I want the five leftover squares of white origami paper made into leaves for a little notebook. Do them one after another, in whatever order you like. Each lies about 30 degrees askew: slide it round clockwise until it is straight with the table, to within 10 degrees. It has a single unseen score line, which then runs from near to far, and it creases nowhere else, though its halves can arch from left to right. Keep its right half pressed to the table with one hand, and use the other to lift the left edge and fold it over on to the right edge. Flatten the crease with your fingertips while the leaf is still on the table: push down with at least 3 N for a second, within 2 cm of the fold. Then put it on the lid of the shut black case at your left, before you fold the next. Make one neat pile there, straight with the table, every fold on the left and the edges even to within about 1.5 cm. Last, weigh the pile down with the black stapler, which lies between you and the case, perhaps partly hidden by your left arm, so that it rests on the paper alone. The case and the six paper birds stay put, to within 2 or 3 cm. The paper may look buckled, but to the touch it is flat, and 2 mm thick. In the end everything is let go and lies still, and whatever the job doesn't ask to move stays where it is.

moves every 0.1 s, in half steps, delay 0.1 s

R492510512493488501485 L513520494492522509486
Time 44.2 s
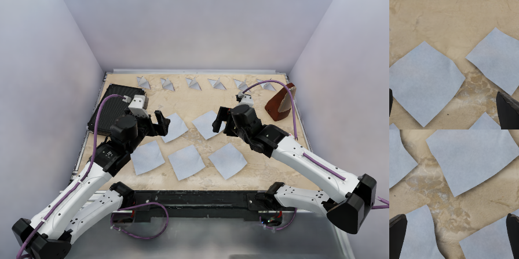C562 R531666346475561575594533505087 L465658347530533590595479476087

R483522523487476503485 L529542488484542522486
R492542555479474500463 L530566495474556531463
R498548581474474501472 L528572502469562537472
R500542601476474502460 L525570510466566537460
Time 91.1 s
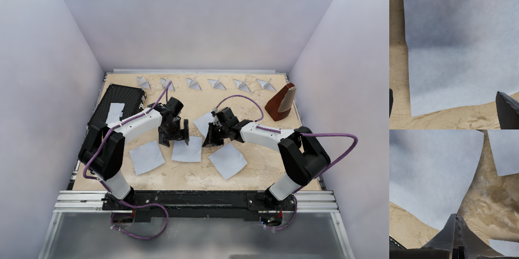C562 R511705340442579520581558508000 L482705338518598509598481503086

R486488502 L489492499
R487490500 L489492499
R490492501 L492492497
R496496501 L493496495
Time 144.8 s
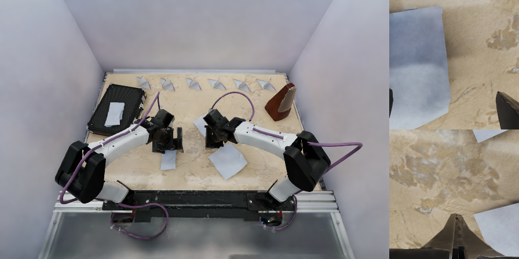C562 R514701337470591529595530507000 L476706330525595520597475498086

R481452511512498514500 L495524497
R489482502504498507500 L497516500
R493502498 L498514501
R493508498 L499514498
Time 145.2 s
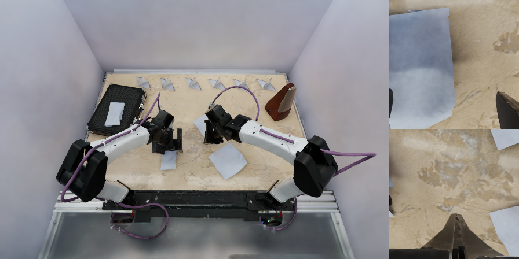C562 R512693339464586535593535509000 L475707330524595519597476498086

R494508500 L499512498
R496508501 L502506499
R496508501
R496508501
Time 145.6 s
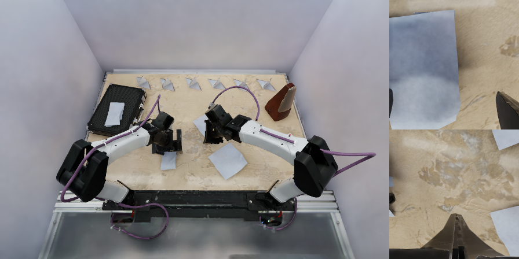C562 R512693339464586535593536509000 L475709330522595520597477499086

R498506501
hold
hold
hold
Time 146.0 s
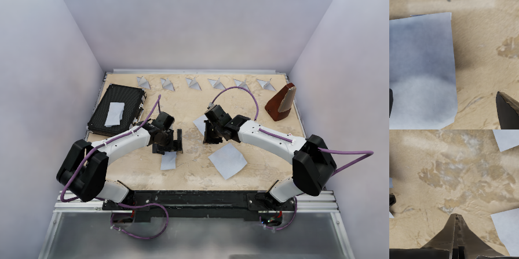C562 R511694339464586535593536509000 L475709330523595521597477498086

L497504497502498499500
L495510497
L495514497
L498514501
L501508507
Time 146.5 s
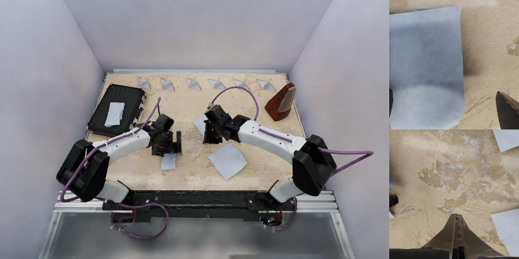C562 R511694339463586535593536509000 L474712328522595520597478499086

L501510507
L500514506503498497500
L501516504
L501516504
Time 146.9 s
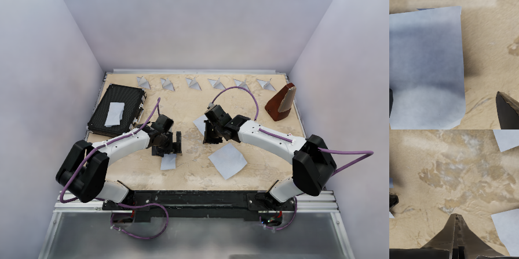C562 R511694339463586535593536509000 L474712328522595521597477499086

L501516504
L501516504
L501516504
L501516504
L501516504
L501516504
L501516504
L500516503
L501516504
L501516504
L501516504
L500516503
L501516504
L500516503
L501516504
L501516504
L501516504
L500516503
L502508499498500501500
L500498494494500502500
L490488498498496507500
L480478504500494513500
L471484504501494526500
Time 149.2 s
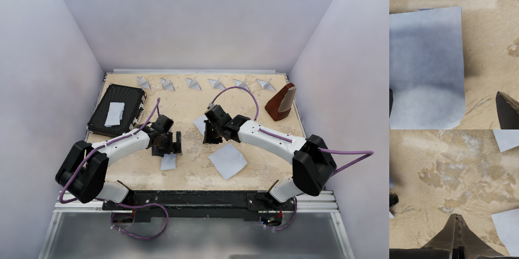C562 R511694339463586535593536509000 L474712328522595522598478500086

L467488505501496538500
L482492510503500540500
L492500512501502538500
L491508511501502528500
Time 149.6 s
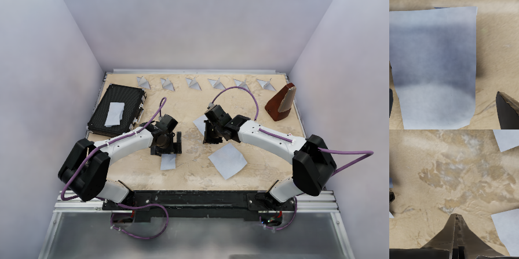C562 R511694339463586535593536509000 L472711329508597523600492499086

L488510508502498517500
L488510508501498510500
L491512508502498506500
L491518502500498506500
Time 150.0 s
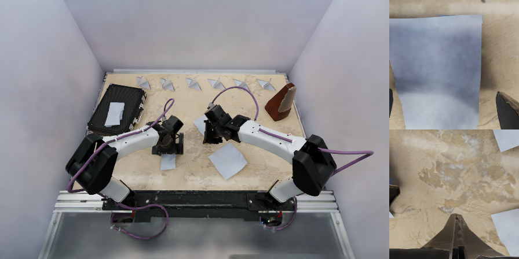C562 R511694339463586535593536509000 L471714329500597523600500498086

L490522501
L490520498
L492516499
L493512501
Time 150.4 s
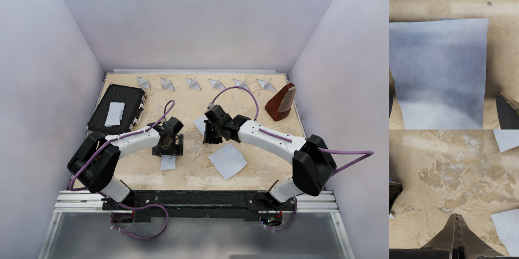C562 R511694339463586535593536509000 L471716329499597522600501498086

L493512501
L493512501
L493512501
L493512501
L493512501
L493512501498498504477
L493512501498498504477
L493512501498498504483
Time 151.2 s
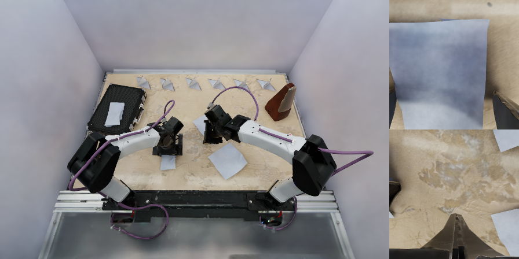C562 R511694339463586535593536509000 L471716329499597523600501499075

L493512498498498504495
L493512498498498504495
L493512498497498503495
L487502490494500505505
L480492483489500509500
L479472481489502509500
L477454480488502510500
L478428496495500504500
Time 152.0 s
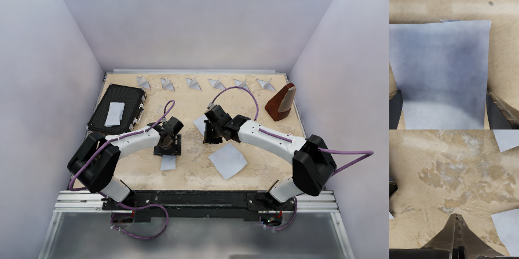C562 R511694339463586535593536509000 L471716329499597522600502499069

L479408513504498499500
L486418517509500495500
L488438513507500496500
L489464502
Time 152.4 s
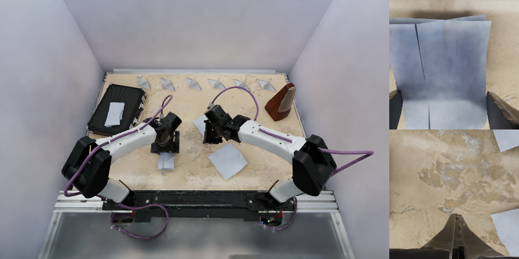C562 R511694339463586535593536509000 L469707329498598522600503499069

L489478499
L491478502
L493478504
L495478507
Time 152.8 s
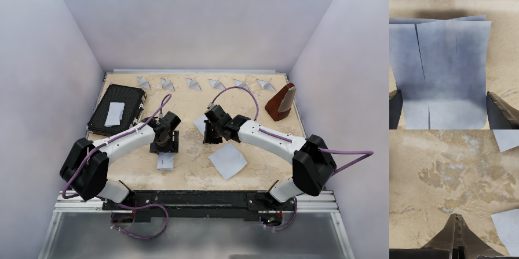C562 R511694339463586535593536509000 L468706328497598521600503499069

L498480507
L500488506
L498496501
hold
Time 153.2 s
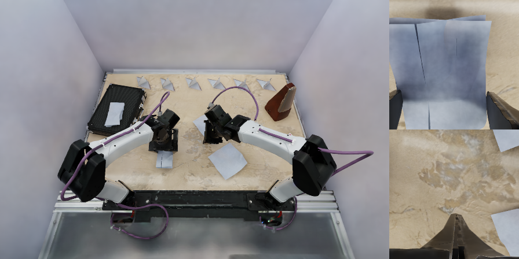C562 R511694339463586535593536509000 L467703329498597522600503499069

hold
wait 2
L479482500493508504500
L455462499487516506500
L431430533491516502500
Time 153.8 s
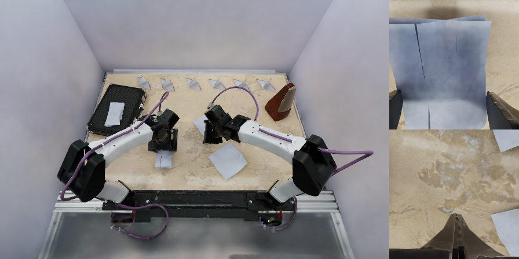C562 R511694339463586535593536509000 L466702329497598521600504498069

L423408561497516497500
L405420582502512496500
L391440591502512496500
L379482583496512498500
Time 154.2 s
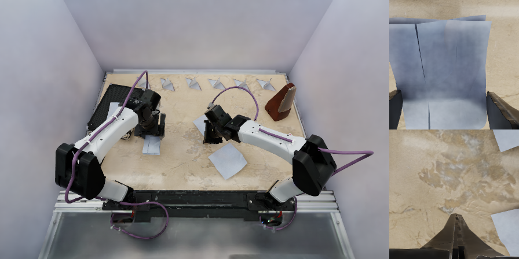C562 R511694339463586535593536509000 L452688342498597525600503498069

L376514580489512499500
R511502509505490490500 L381528582485512497500
R523504520508480482500 L384526586488512495500
R534502542513472475500 L387520592492510494500
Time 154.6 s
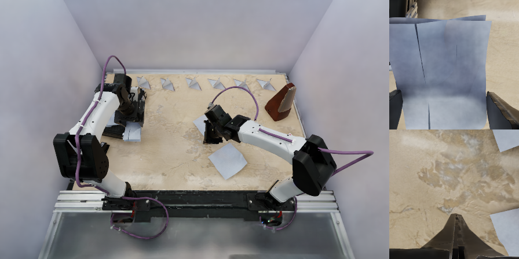C562 R512694339464587534593534511000 L429687356495597522600505501069

R539498567516472473500 L388518591495508494500
R541494581518470472500 L405518582495508494500
R542494583519470470500 L418520573496508493500
R543494584519468467500 L442522561498506494500
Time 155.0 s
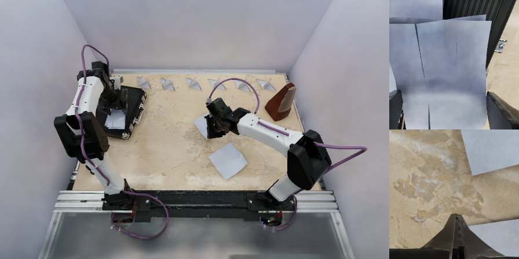C562 R516693348469588535594523525000 L409688372494597522600505503069

R545494583521468466500 L456520554500504494500
R546494584521470466500 L483526533499504493500
R548494583521470466500 L505534515498506491500
R546494581519474467500 L515536503495506491500
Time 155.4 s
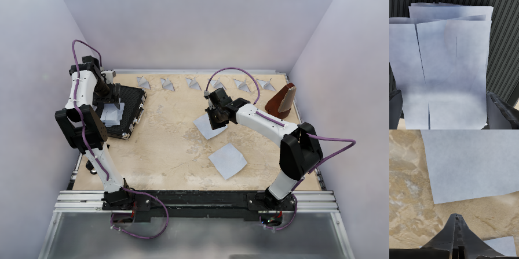C562 R521693359475589539591508540000 L400689380494597524600506503069

R542494580519476470500 L517538501495504491500
R537494571516480476500 L517542501496504493500
R532494562513482478500 L517546501496502493500
R526494549511488482500 L517546501496502493500
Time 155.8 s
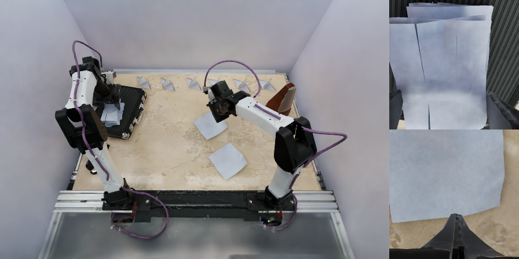C562 R527692370480588543586495551000 L400690379494597522600505502069

R520494541510492487500 L514540504498502491500
R514496528508496491500 L514534507499502493500
R508496522505498493500 L514530507499502493500
R507496518 L514530507499502493500
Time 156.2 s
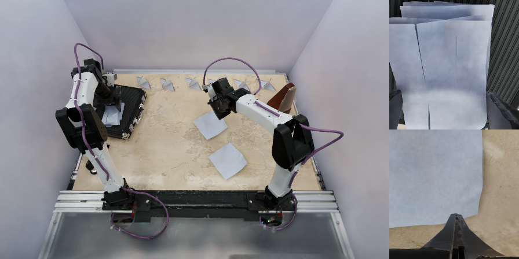C562 R529692374483588545583489555000 L400692379495598522600505502069

R506496516 L515528505499502493500
R505496515 L515528505499502493500
R505496515 L514528504499502493500
R505498512 L511524504498502494500
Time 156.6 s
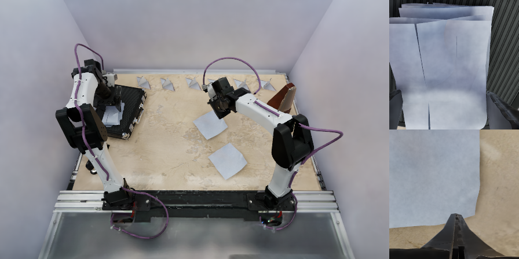C562 R529692374483588545582487556000 L400693379495598522600504502069

R504498507 L508518506
L505512506
L503506503
hold
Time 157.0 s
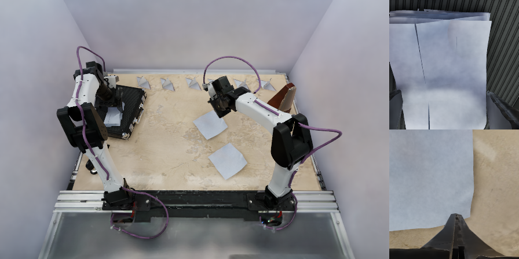C562 R529691376484587546583486555000 L401696379498598521600502501069

L500496500
L500496500
L500496500
L500496500
L500496500
L500496500
L500496500
L500496500
hold
R518514500498506491500
R538528501496512480500
R557550501491516471500
R568566502488520465500
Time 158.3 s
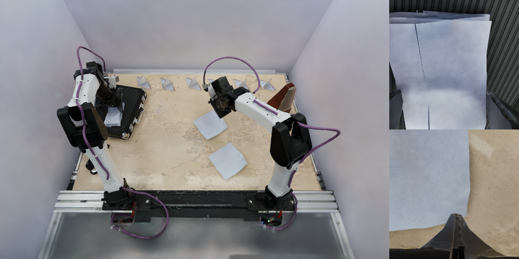C562 R531693376489588545583483553000 L401696379498598521600502501069

R569568501488520465500
R565562502488520465500
R551546507493516474500
R537534513497514481500
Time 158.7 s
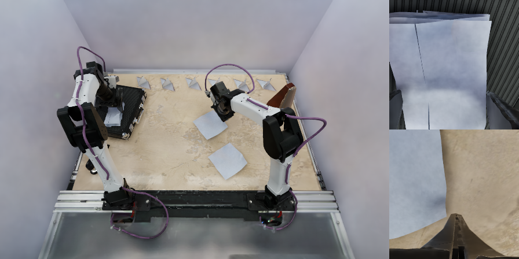C562 R540705376507592539583473549000 L401696379498598521600502501069

R525532505501512489500
R517534498499510493500
R510532496502508496500
R507534496500506497500
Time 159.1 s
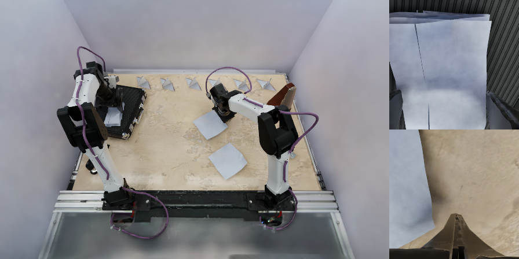C562 R543709377514592537582469547000 L401696379498598521600502501069

R508532493
R509532492
R511534488
R511534488499506498500
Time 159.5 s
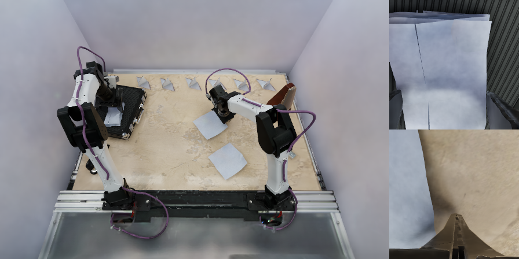C562 R543712378514592537582468547000 L401696379498598521600502501069

R511530488499506498500
R509522489
R509518489
R509518489
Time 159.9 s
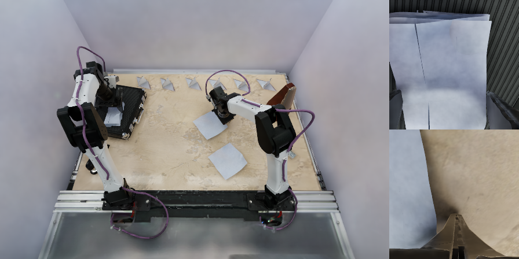C562 R543713378514592537582468547000 L401696379498598521600502501069

R509518489
R509518489
R509518489
R509518489
R509518489
R509518489
R509518489
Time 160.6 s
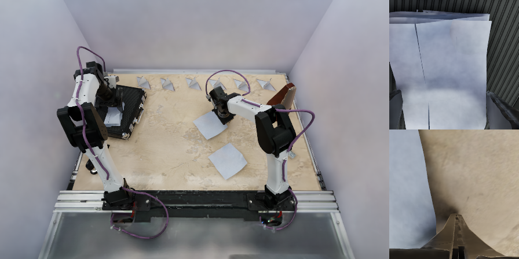C562 R543713378514592537583468546000 L401696379498598521600502501069

R509518489
R508518491
R505518488 L502500496499500498518
R501516483499506498500 L504500489496500498518
R498518473497512497500 L505488485493500498515
R494518463496516495500 L506476482493500498500
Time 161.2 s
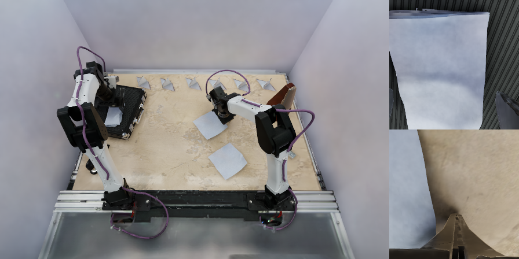C562 R543713378515592537583468546000 L401696379498598520600502501085

R489518451495528497500 L500454497499498498500
R482516439492536497500 L499442511506496500500
R472514431490546495500 L519458510504494499500
R466512427489552496500 L543486500499492496500
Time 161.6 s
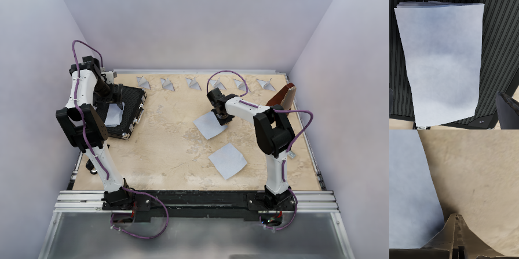C562 R542713375520591538588467534000 L401688380497597523600502501086

R461508430489558496500 L579514485492494491500
R460506432489560496500 L604518479491494489500
R454506444490556498500 L618518475491494489500
R452506454493552498500 L621512481494492490500
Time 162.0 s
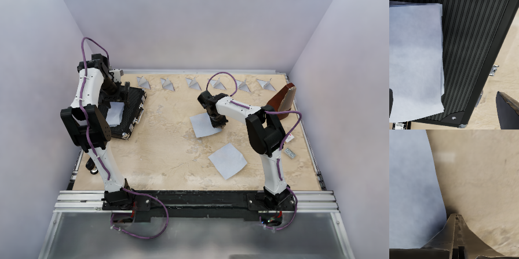C562 R535713370528591531593466512000 L413687380500598521600500502086

R459506464493540498500 L617512486496490490500
R467506471496530498500 L614516489496490490500
R482502470493520498500 L613522490496490490500
R491500471492512497500 L614526491496490490500
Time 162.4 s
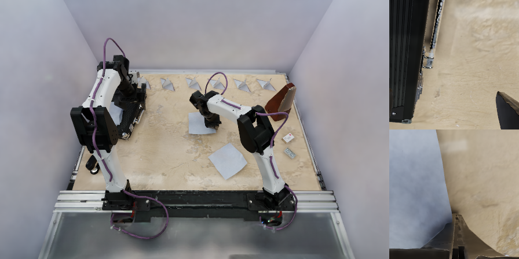C562 R529713368534591526594466496000 L432688377504598518600496501086

R480492483494502508500 L614530491496490490500
R466486495496494520500 L614534491496490490500
R463478500496488541500 L614540491495490488500
R460468503495482562500 L614546491495490488500
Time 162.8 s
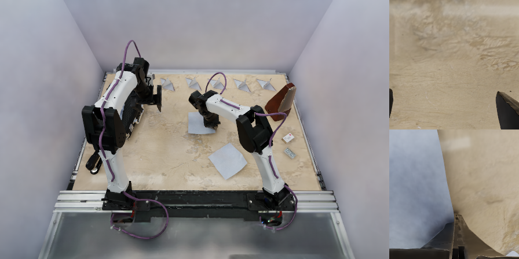C562 R528713368533591525594467494000 L450689376507598517600493502086

R457458505497478582500 L614554491492490488500
R464448513499478591500 L616562490490490488500
R466438522504476594500 L616570490485490489500
R463436521507474594500 L616576490484492490500
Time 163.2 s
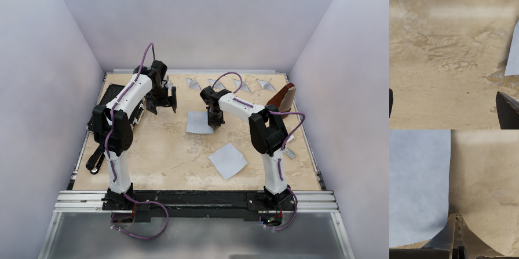C562 R527712368501598521600500498000 L468691374511598518599489503086

R466440519509474590500 L614568494487492490500
R469444516509474584500 L611558500492494491500
R474448512509478574500 L598548503495494491500
R477450510509480566500 L586544505495496491500
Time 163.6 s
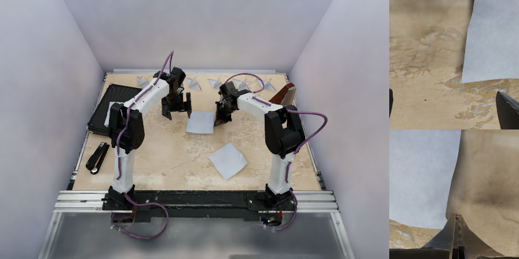C562 R528709371464591520593537501000 L485698371513598512599486503086

R478454505509482550500 L565542505495496494500
R481456503510486539500 L549542505495496494500
R480460499511486528500 L530538504495496497500
R483466493510488521500 L518534506495496497500
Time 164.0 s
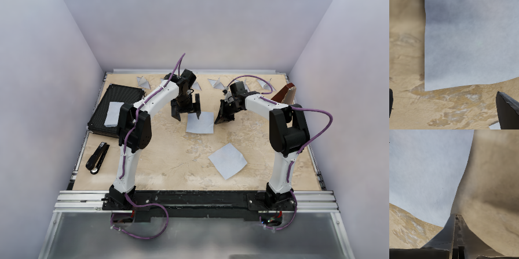C562 R527707374446582519584554503000 L494700371516598512599484503086

R485470492507490515500 L511532506
R488470492508492512500 L508532506
R489470494508492512500 L507534505
R490470495508492509500 L507534505
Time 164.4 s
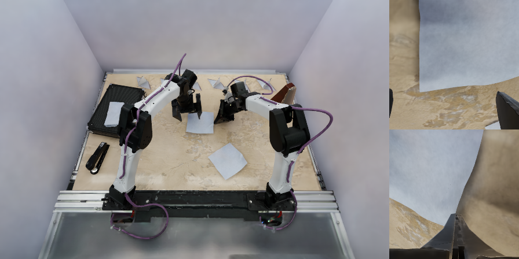C562 R526707373443580519582558505000 L495700371516598512598483504086

R493472495507494508500 L505530503
R494476500505496506500 L503520503
R497486500 L501506502
hold
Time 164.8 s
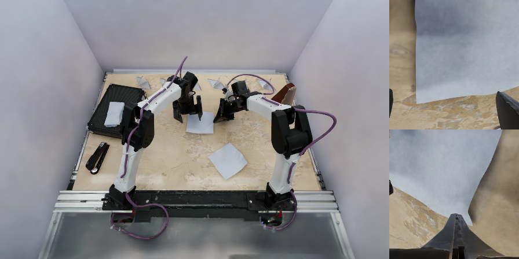C562 R525703373439577520579561509000 L496704372517598510598483505086

R502506499
R502508499
R502508499
R502508499
R502506499
R502506499
R502506499
R502506499
R502506499
R502504499
R502504499
R492518497497504503500 L497512487492508507500
R484530490497508505500 L495526476485516513500
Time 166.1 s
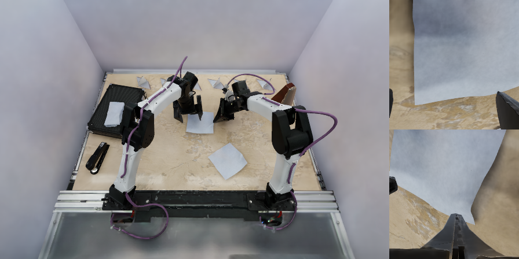C562 R525703373438576520579561509000 L497704372517598510598482505086

R479544479492508507500 L504538483485518513500
R476546473491508505500 L515548490486520512500
R477536486497506505500 L514552488488516510500
R478530496 L507546483491512508500
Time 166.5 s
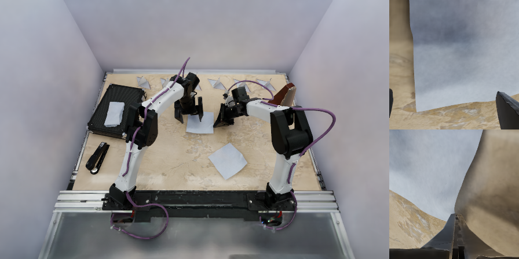C562 R526709369439577519578562504000 L497707372515599506599485502086

R483526502 L501536483495510507500
R487528503500502503500 L500530487497508505500
R492530497 L498534486497506505500
R493530492494500500500 L500532487495506504500
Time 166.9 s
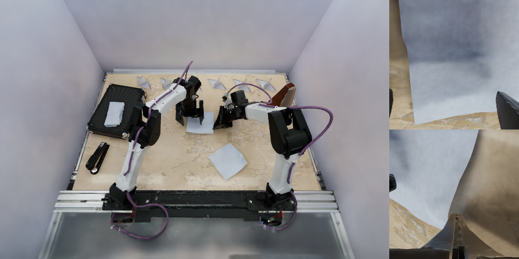C562 R525713368438576520578563504000 L498712371512599502599488500086

R493524492 L501528489497506503500
R495522494494500500500 L502522490498506504500
R495520494 L502520493498506504500
R495520494494500500500 L502518493498506504500
